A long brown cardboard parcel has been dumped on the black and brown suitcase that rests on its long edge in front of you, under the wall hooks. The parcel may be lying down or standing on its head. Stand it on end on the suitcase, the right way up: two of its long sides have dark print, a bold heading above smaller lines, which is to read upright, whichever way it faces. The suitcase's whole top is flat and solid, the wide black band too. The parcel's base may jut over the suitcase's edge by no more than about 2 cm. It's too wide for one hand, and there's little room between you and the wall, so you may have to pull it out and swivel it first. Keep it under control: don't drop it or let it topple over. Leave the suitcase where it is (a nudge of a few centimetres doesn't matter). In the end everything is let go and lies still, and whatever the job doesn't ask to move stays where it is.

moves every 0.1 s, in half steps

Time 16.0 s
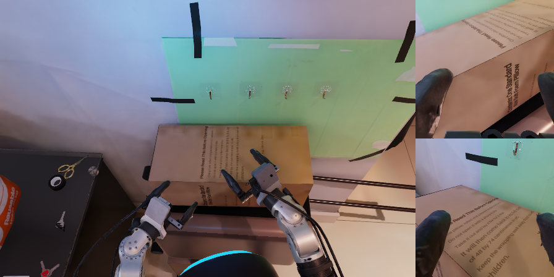C556 R508665343441507581581496559079e550672263 L473679329551523583582517445080e451669244

R526506503497512503485 L479502492491494493490
R553510504493524504485 L459504484483486487490
R596508506491530504480 L433506488476480483481
R619500506492526500487 L421504495476480483486
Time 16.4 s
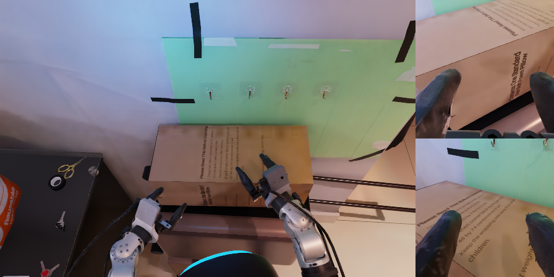C556 R519668344451510587587500549056e551671260 L466681327546529584586507450061e449668243

R637498507492522498484 L411510507478482488482
R640498505493518496489 L411512515482486491488
R642506504491518495485 L411518527483486495482
R644514505488518492489 L412520534484488500487
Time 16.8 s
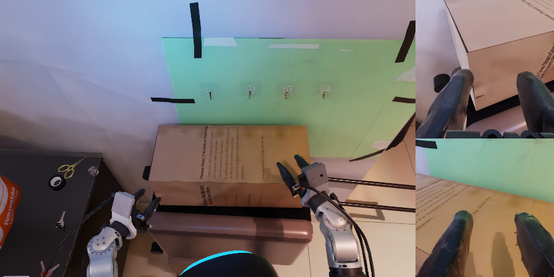C556 R542668344461517591592499539036e559668257 L451683330541537583590499456038e445665248

R642526504486518490483 L425524546486490506479
R642534504488518484487 L431526554487490515485
R610568501485518479480 L462532564491494525481
R579596501481518470486 L489532572494496529488
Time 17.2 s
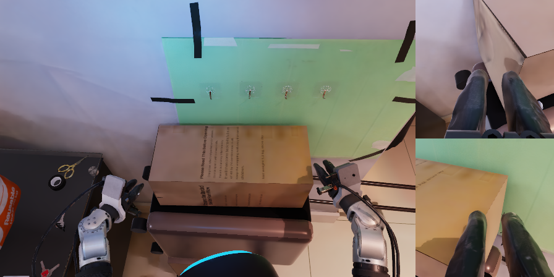C556 R562677345472527592595494531011e564665258 L443686341534545583591505460012e443660259

R527596501483512472486 L510524563498498529486
R492586500488508476493 L520520547499498525492
R487550501494504486500 L516510525500500515500
R500520500498502491500 L505500514500500508500
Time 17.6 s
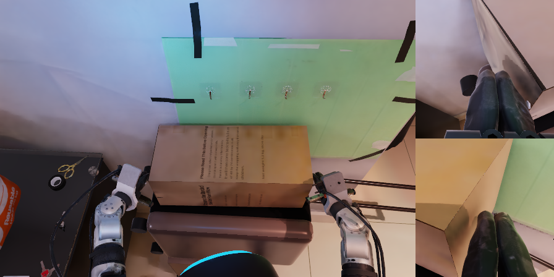C556 R561690345478537590595486529000e561667258 L446690348528550582590515460000e446657267

R508502500 L496494505
R510498501 L498492506
R510498501 L498492506
R510498501 L496492505
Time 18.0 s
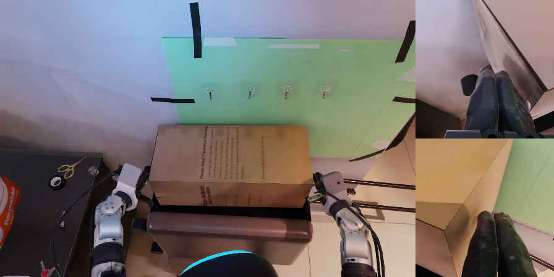C556 R561690345478537590595486529000e561667258 L446690348528550582590516460000e446657267

R508498500 L498492506
R506498500 L499496504
R506500500
R504500499
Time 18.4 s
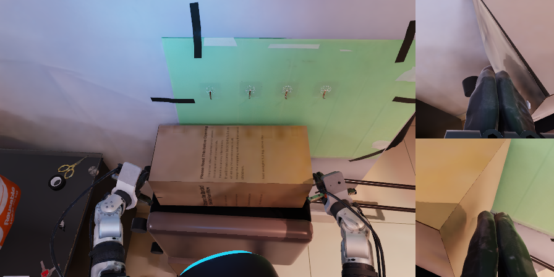C556 R562690345479537591595485528000e561667258 L446690349527550582590517460000e446657267

hold
hold
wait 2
R481498501 L518498497
R461498500 L537498496
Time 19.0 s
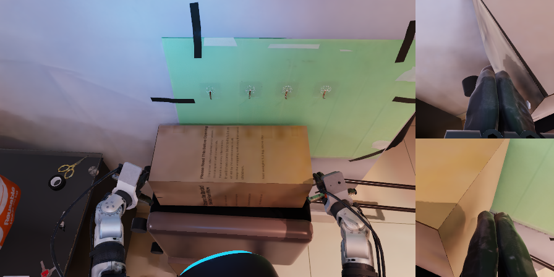C556 R561690345480537591595484527000e561667258 L447690348527550582590517460000e446657267

R446496502501494502500 L556494499502506494500
R441496502502488507500 L565494504503514490500
R434490507505480512500 L579490505504522487500
R423482510508476515500 L595484508507526483500
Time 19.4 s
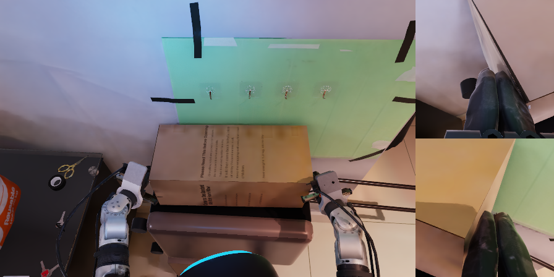C556 R559690346483537591595482525000e560668258 L449689349525550583591518462000e447658266

R418474511510474515500 L597476510509528482500
R411466513512470516500 L603470512511530482500
R412462509511468513500 L599468501510530480500
R411460507511464511500 L595466487508530477500
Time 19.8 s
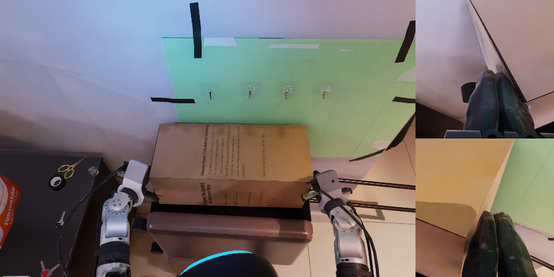C556 R560690346484538591595482524000e560667258 L449688350525548584591519463000e447659266

R410460504510458509500 L592468461508528471500
R408462504509450505500 L585470440507528467500
R405464505508446502500 L583470425508526465500
R405468505508444500500 L580468420508526463500
